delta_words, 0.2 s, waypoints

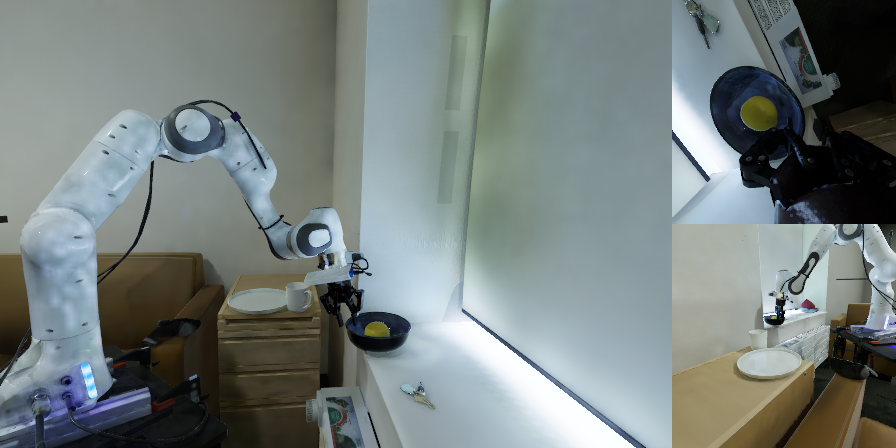R 37 424 983, 22 97 -9, -90 24 37, 43. Camera 516, 0 13 99, 100 0 0

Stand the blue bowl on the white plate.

R right 11 down 14 away 2 tipaway 0 close 4
